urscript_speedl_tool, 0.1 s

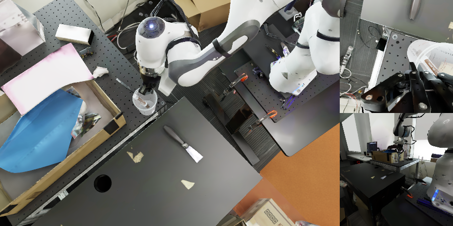R -67 909 358, -6 99 -12, -52 -13 -84, 5. Camera 1131, 0 96 28, 100 0 0

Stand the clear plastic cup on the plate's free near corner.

speedl(in_tool([-0.051, -0.016, 0.042, 0.00, 0.00, 0.00]), a=5)
rq_move(255)
